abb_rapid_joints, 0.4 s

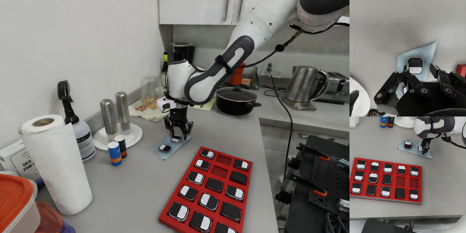R joints -10 52 24 -95 -30 139 -72, 647 139 22, -3 -1 -100, -98 -21 3, 56. Camera 248 645 483, 56 -67 -48, -76 -65 2
MoveAbsJ [-9.6,51.9,23.9,-94.6,-30.2,138.8,-72.3], vmax, fine, tool0;
g_MoveTo 55.8;

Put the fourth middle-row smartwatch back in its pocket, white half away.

MoveAbsJ [-9.8,53.0,24.0,-93.9,-31.8,140.8,-72.5], vmax, fine, tool0;
g_MoveTo 55.5;
